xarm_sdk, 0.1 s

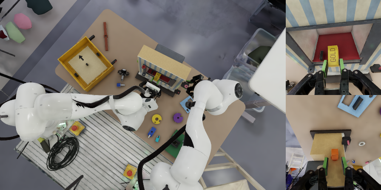R 684 -192 160, -8 52 -85, -99 -16 0, 32. L 590 -26 175, 88 14 -44, 16 -99 1, 28. Camera 361 -111 1267, 11 8 -99, 59 -81 0
right.set_servo_cartesian([684.1, -192.2, 160.0, 180.0, 31.5, -80.8])
right.set_gripper_position(339)
left.set_servo_cartesian([590.4, -25.7, 174.7, 179.2, -63.6, 10.1])
left.set_gripper_position(294)

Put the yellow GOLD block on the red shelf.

right.set_servo_cartesian([684.0, -192.0, 160.2, 180.0, 31.5, -80.8])
left.set_servo_cartesian([615.8, -24.0, 172.6, 179.5, -63.7, 9.7])
left.set_gripper_position(2)
